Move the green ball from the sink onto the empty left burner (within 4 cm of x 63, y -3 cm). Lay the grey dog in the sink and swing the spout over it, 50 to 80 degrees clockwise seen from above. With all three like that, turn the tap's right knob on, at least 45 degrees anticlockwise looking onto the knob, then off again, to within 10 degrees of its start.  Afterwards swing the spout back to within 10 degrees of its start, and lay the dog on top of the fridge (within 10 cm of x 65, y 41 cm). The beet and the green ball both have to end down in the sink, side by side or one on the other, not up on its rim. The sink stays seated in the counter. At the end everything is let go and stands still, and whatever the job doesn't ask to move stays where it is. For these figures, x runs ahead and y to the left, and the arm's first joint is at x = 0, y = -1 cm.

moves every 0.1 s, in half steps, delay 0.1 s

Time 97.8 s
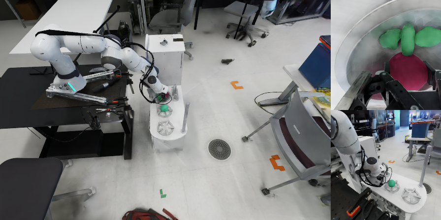C553 R496791508524591533458479588053e417644469

R497500500499506502520
R496500499499504502520
R497500497499504502513
R498500496499504502505
R500500494
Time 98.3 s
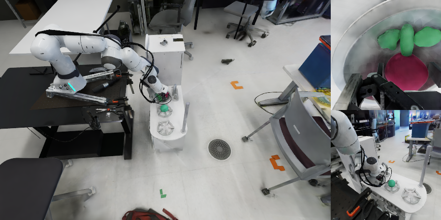C553 R495791509524591533460479589073e417645469

R500498497
hold
hold
hold
hold
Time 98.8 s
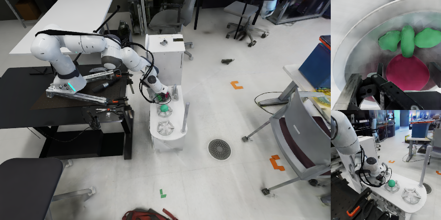C553 R496791508524592532461479590074e417644470

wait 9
R489474488
R481446479
R472410468496490502509
R464382459493482502509
R459366446489470504506
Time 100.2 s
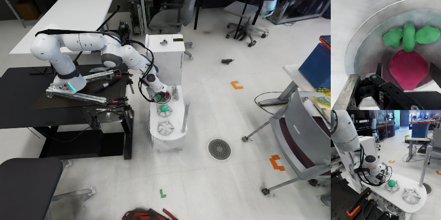C553 R495786505525592529461482590080e419637468

R454360434483462504500
R455372414478456507500
R455388401478452510500
R463416402478454510500
R471440407481456510500
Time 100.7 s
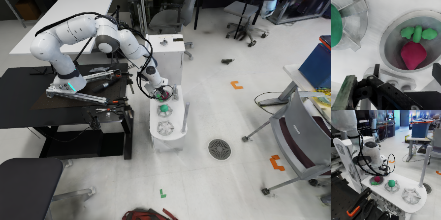C553 R493762487519596520443494582083e420611465

R475462421484460510500
R484480426485460508500
R490490428486462507500
R496498434486462507500
R495502456490470505500
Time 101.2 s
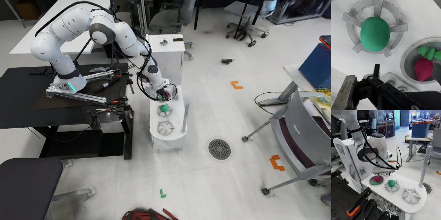C553 R493756469514598512429501571083e419602463

R499504465492472506500
R501504474493474505500
R504504477495474506500
R506504481495476506500
R506506484498478506500
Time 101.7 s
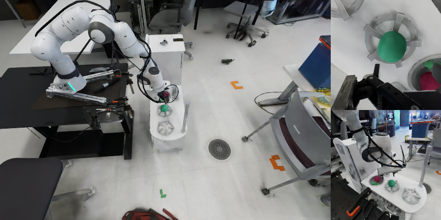C553 R493756461512599507424504565083e419602463

R505506488498480506500
R502508491499480504500
R504510493499480504500
R502510494498482506500
R502510494499482504500
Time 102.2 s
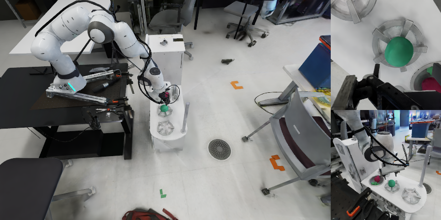C553 R494755457511599505421506560083e419602462

R503512500500484506500
R500512506500486506500
R501512508502486504500
R499512510502486504500
R499514510502486504500
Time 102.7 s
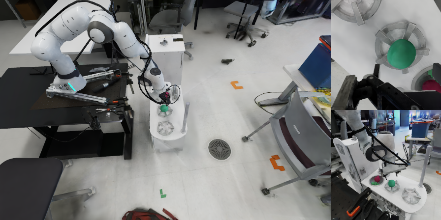C553 R494755455511599504420506559083e419602462

R499514510502488504500
R501512508502490504500
R503512505503494503500
R503510503
R503510500
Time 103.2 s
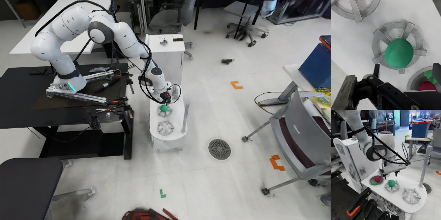C553 R494756457509600505416505555083e419602462

R503506500
hold
hold
hold
hold
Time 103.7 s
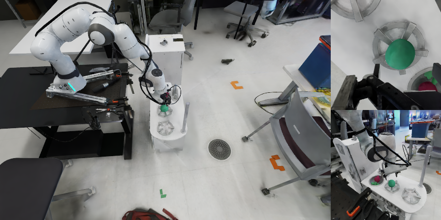C553 R494757457509599506416504555083e419604461

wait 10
R500528500
R503554500
R504556501
R510568501
R514568502
